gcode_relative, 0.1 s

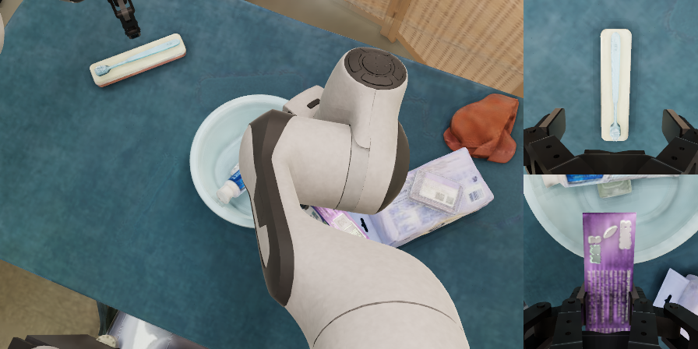R 465 -75 186, -21 4 -98, 84 -50 -20, 30. L 657 361 173, 0 1 -100, -70 -71 -1, 85. Camera 234 -77 1030, 26 11 -96, 38 -93 0

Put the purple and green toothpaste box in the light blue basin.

T1 G91 G1 X13.5 Y24.6 Z-0.1 A0.2 B0.9 C2.2 S0.2
T2 G91 G1 X0.0 Y0.0 Z0.0 A0.0 B0.0 C0.0 S84.9
